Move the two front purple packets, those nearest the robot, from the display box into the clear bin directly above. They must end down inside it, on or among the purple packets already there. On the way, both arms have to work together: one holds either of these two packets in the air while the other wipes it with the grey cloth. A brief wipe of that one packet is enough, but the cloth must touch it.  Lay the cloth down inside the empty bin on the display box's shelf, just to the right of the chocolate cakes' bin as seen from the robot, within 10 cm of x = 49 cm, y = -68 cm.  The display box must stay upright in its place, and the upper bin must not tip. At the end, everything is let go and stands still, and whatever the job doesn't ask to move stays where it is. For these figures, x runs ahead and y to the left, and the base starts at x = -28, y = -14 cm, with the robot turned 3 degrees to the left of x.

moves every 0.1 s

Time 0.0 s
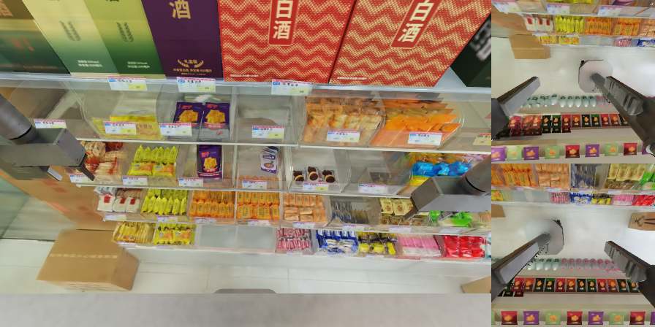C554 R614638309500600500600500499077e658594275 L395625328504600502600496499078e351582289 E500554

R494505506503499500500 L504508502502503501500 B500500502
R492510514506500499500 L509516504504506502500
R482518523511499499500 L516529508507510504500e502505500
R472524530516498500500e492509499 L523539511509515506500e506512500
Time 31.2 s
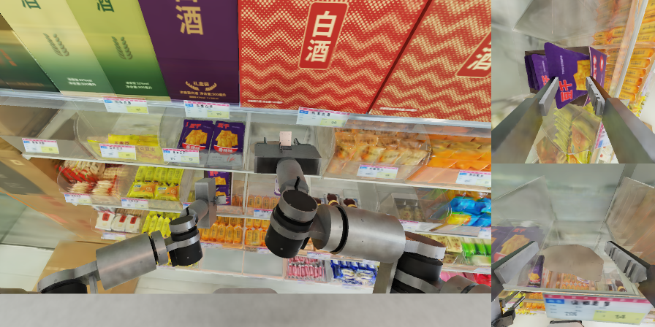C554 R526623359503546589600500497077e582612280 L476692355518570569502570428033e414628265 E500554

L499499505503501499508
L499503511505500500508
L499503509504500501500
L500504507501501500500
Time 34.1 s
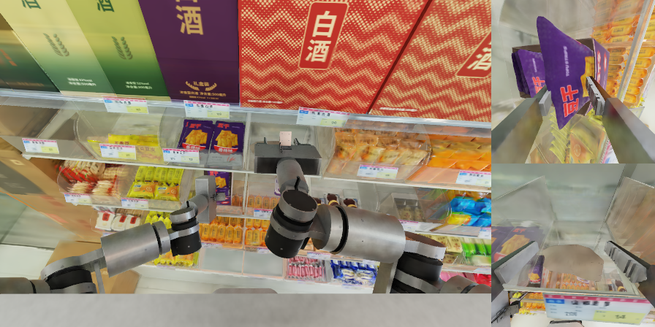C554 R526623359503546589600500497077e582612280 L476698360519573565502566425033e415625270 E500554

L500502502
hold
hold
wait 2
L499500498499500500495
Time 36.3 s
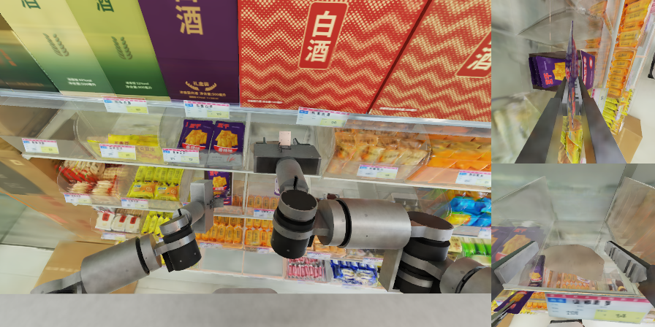C554 R526623360503547588600500497077e585606287 L476683346519574565501566425006e409631259 E500554

R510510510492502500500 L495478475507505502500
R515514513488503500500 L493475472509506501500e485513460
R517518515484503501500e508483517 L492472469511507500500e483513453
R517518513484502503500e512483518 L491471466514506497500
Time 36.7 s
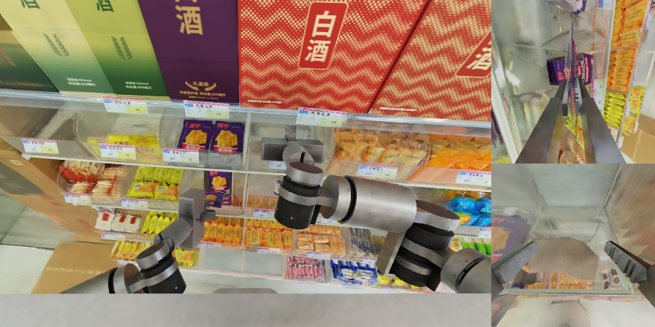C554 R532630365505563577600500493077e587602291 L473671333525563574494577436006e401635243 E500554

R517518511484501503500 L489466468517507494500
R514519507483500503500 L487471466520509493500
R510519504482500504500 L486474465523510492500e457492436
R505515501484501504500 L489484468523513494500e463487443
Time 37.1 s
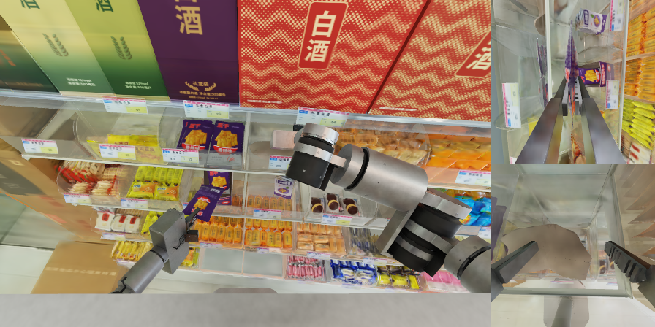C554 R538639368502581558600502493077e590598295 L468657319543532585499594465006e382634224 E500554

R502511500487501503500 L490496470521515495500
R501505500493500502500 L493500478516513498500
L495500484513511500500e465491523
R501498500 L496499494508505501500
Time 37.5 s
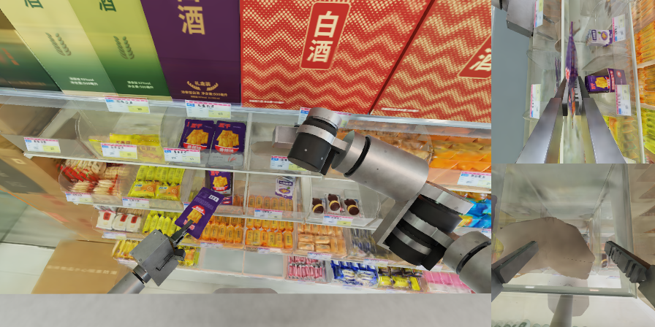C554 R539642368500586551600504493077e589596297 L465656311557513581499599485006e367629224 E500554

R501498500 L499500499
R501498500
hold
hold
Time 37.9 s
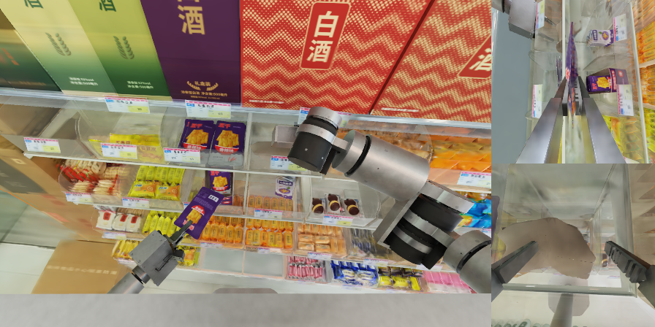C554 R538641368500586551600504493077e590595297 L465656311557512581499599486006e367629225 E500554

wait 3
R500501500
R500503500
R501503500
R500503500
R500503500
R500503500
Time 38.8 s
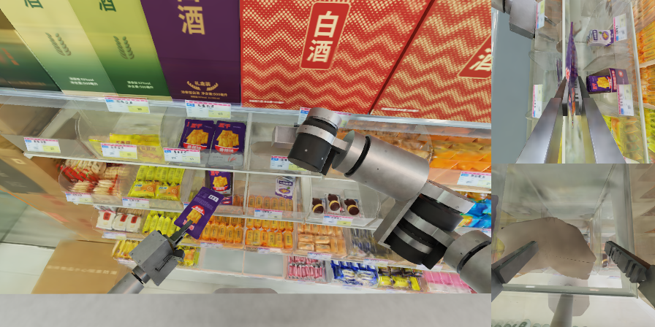C554 R538642368500586551600504493077e590596297 L465656311557512581499599486006e367629225 E500554

R500503500
R500503500
R500502500
R500502500
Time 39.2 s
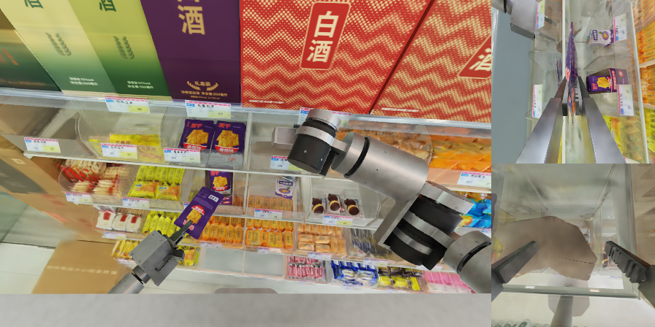C554 R538643368500586550600504493077e590596297 L465656311557512581499599486006e367629225 E500554

R500503500
R500503499
R501503500
R501503500e502497502
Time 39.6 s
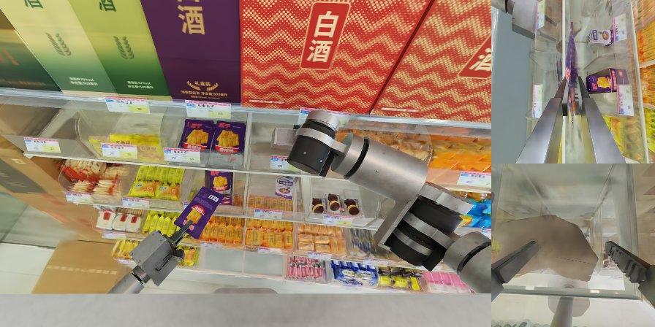C554 R538644368500586550600504493077e590596296 L465656311557512581499599486006e367629225 E500554

R500503500
R500503500
R500503500
R500503500
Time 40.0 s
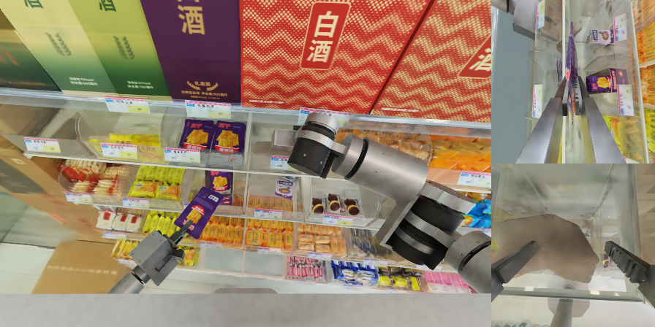C554 R538645368500586551600504493077e591596297 L465656311557512581499599486006e367629225 E500554

R500503500
R500503500
R500503500
R500503500
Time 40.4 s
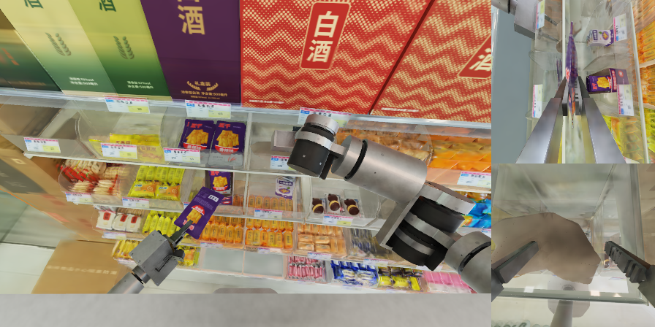C554 R538645368499586551600505493077e591596297 L465656311557512581499599486006e367629225 E500554

R501503500
R501503500
R500503500
R500503499
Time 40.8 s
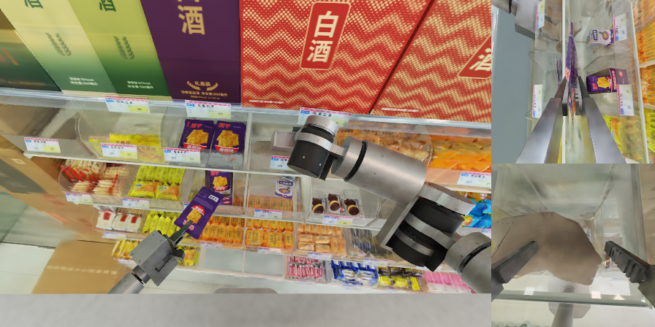C554 R538646368499586551600505493077e591597296 L465656311557512581499599486006e367629225 E500554

R500500500
R500500500
hold
hold
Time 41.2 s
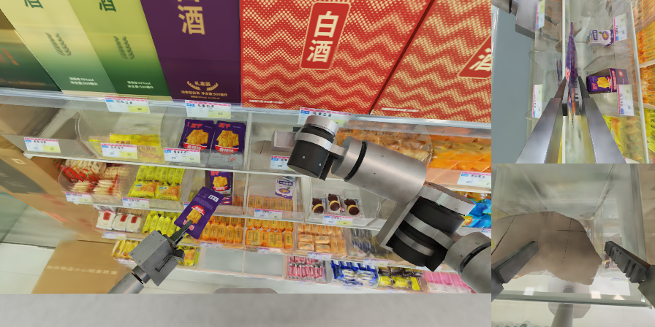C554 R538646368499586551600505493077e591597296 L465656311557512581499599486006e367629225 E500554

hold
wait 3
R500501500500500500460
R500501500500500500460
R500500500500500500460
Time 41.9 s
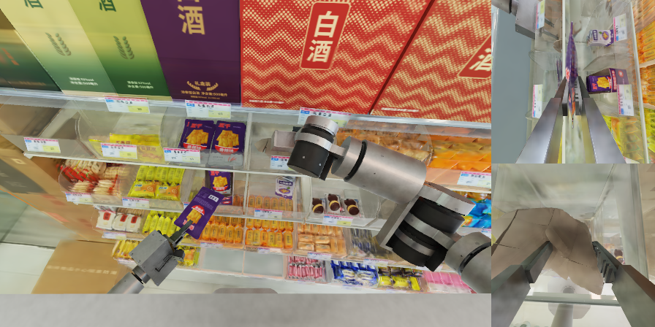C554 R538646369499586552600505493038e591597296 L465656311557512581499599486006e367629225 E500554

R500501500500500500460
R500501499500500500469
R503503499499502501480
R502501499499502501481
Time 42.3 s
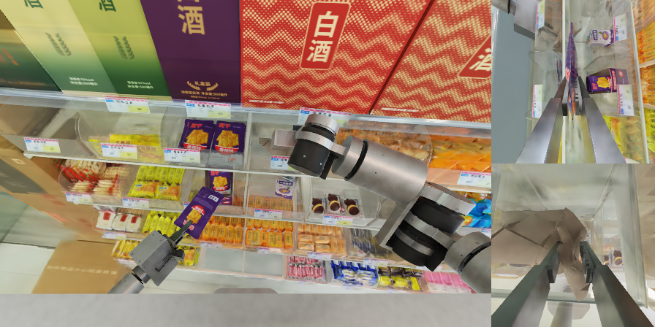C554 R538645369499586552600505493020e591596296 L465656311557512581499599486006e367629225 E500554

R501501499500500500481
hold
hold
hold
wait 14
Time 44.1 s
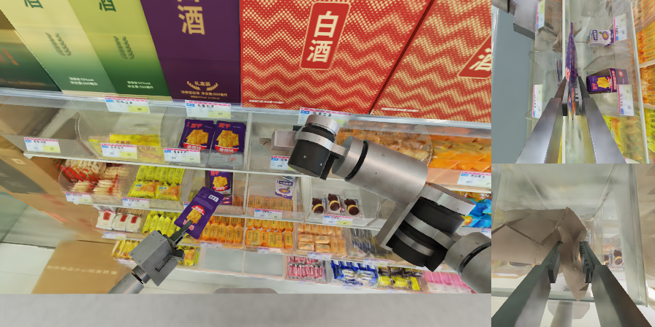C554 R538645369499586552600505494019e591597296 L465656311557512581499599486006e367629225 E500554

R500496500502501500490
R499491500504502499490
R499489500506501498483
R498488501508501498485
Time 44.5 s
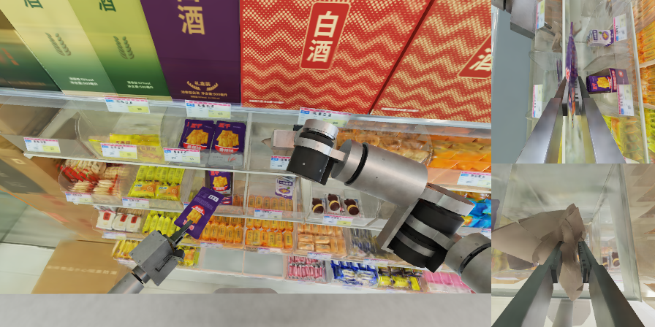C554 R538641368502582557600503492016e591597296 L465656311557512581499599486006e367629225 E500554

R498489502510501498485
R497488502511500498485
R498494501506499499490
hold
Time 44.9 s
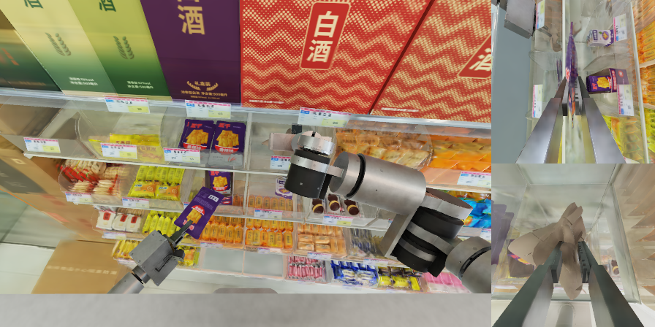C554 R537638369503575566600502492015e591599295 L465656311557512581499599486006e367629225 E500554

hold
hold
hold
R496494501506499499490
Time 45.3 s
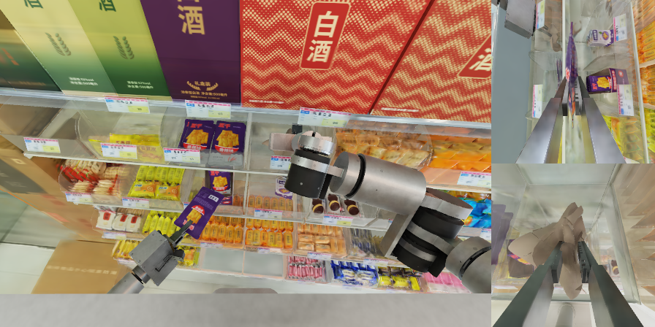C554 R537637369503574567600502493015e591599295 L465656311557512581499599486006e367629225 E500554

R493488502512497497490
R490482502518496497490
R488477503523497498490
R486476502524498498490
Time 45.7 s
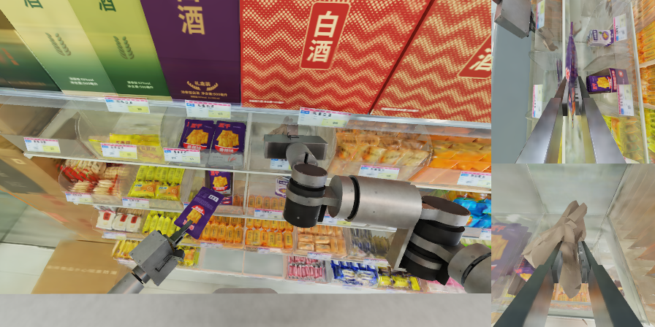C554 R532628370502551586600500497015e591602292 L465656311557512581499599486006e367629225 E500554

R486475502524500498490
R488473498523500498490
R490472494523499499490
R494478493517499499490
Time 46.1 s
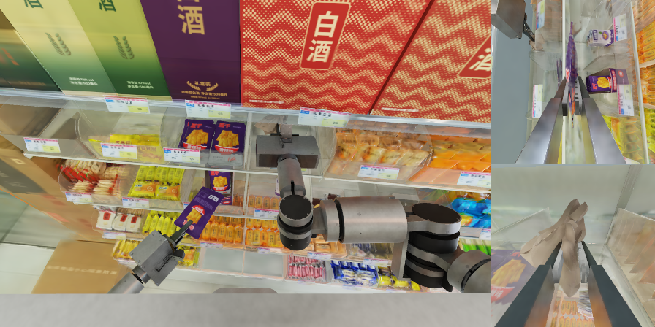C554 R527617369502520598600500498014e589605290 L465656311557512581499599486006e367629225 E500554

R498485494511500499490
R499493497505500500490
hold
hold
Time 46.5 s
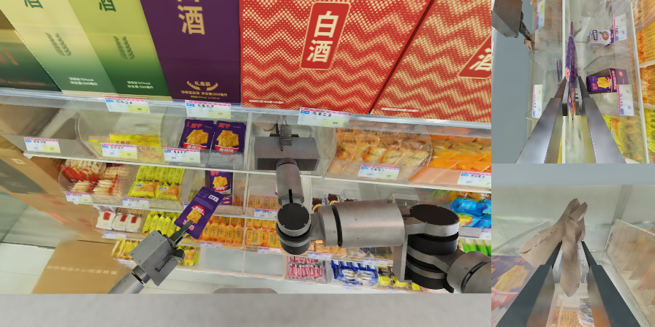C554 R527614368502512599600500498014e589605289 L465656311557512581499599486006e367629225 E500554

hold
hold
hold
R499494493503500500490
R499488486506499500490
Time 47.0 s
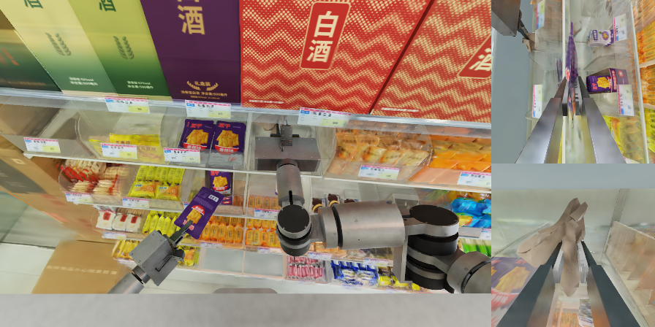C554 R527612366502510600600500498014e589605289 L465656311557512581499599486006e367629225 E500554

R499487484507499500490
R499487484507499500490
R499493491504499500490
hold
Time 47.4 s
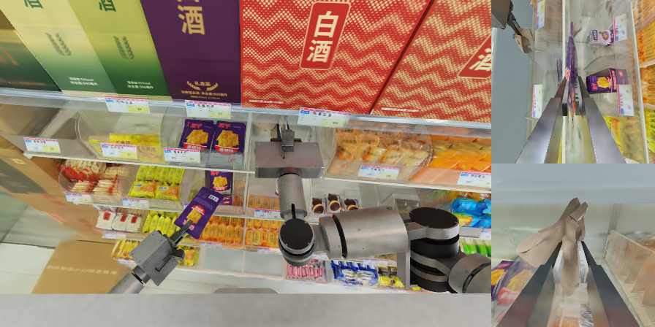C554 R526608361501502600600500499013e589607288 L465656311557512581499599486006e367629225 E500554

hold
hold
R499499491501498500490
R498498482502496500490
R494499472503492500490
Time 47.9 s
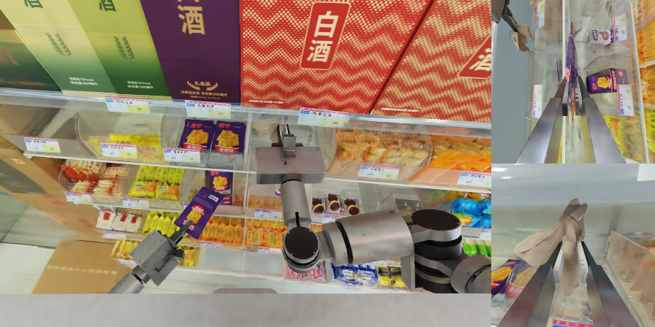C554 R525607355496500600600500504013e592608288 L465656311557512581499599486006e367629225 E500554

R491499465504489500490
R486502465502484500490
R480505465500480500490
R473510469498478499490
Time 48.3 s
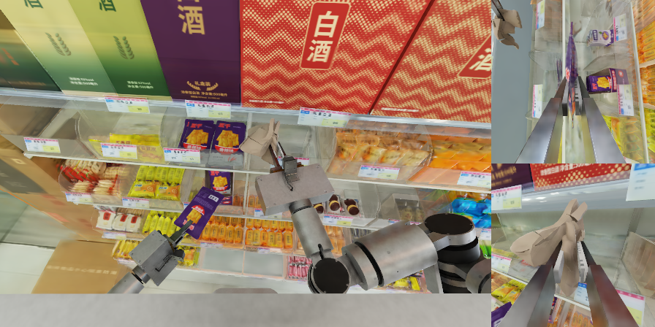C554 R517608340470498595595500530013e600610287 L465656311557512581499599486006e367629225 E500554

R465514472497476499490
R461516476497480498490
R459519478497484497490
R457519481496488497490
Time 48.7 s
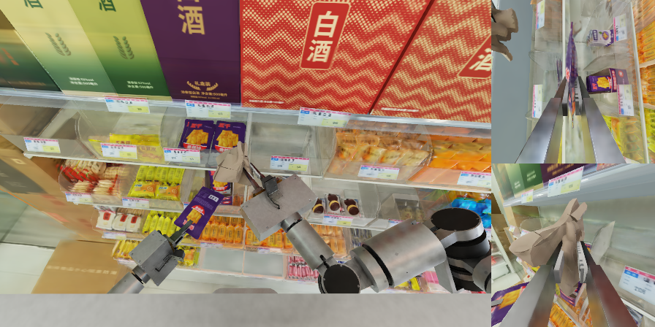C554 R501616329444504583583500556012e602609289 L465656311557512581499599486006e367629225 E500554

R457519484495490496490
R458520485494491496490
R460522487494493496490
R462525489495494496490
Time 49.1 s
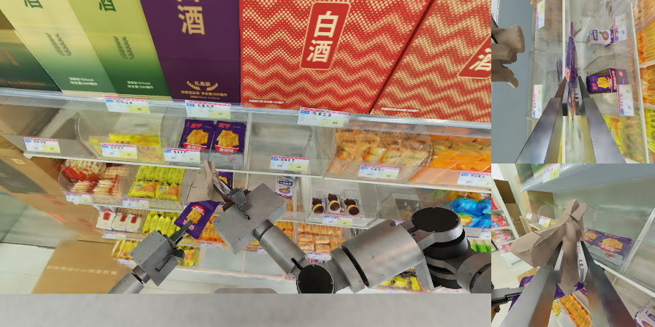C554 R483625323435514575576500565012e591608288 L465656311557512581499599486006e367629225 E500554

R464527490494494495490
R474529492495495495490
R481529494496496496490
R487524496496497497490
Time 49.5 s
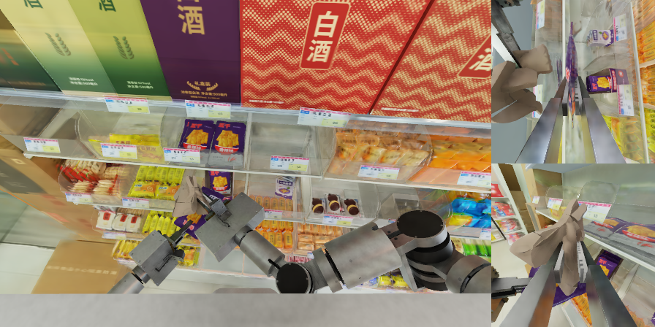C554 R472637321432524569571500571012e584607286 L465656311557512581499599486006e367629225 E500554

R492518497497498498490
R497509499
R499502499
hold
